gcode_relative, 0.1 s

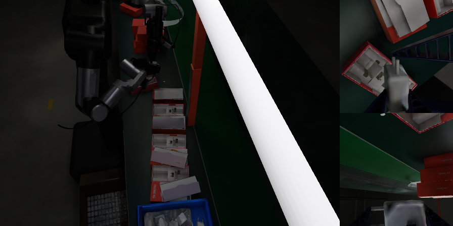R 270 7 196, 39 68 -62, -87 50 -1, 59. L 265 22 211, -10 -33 -94, -50 -80 33, 25. Camera 181 -1111 1177, 10 61 -78, 99 -16 0

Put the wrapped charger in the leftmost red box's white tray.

T1 G91 G1 X0.0 Y0.0 Z0.0 A0.0 B0.0 C0.0 S43.3
T2 G91 G1 X0.0 Y0.0 Z0.0 A0.0 B0.0 C0.0 S10.1
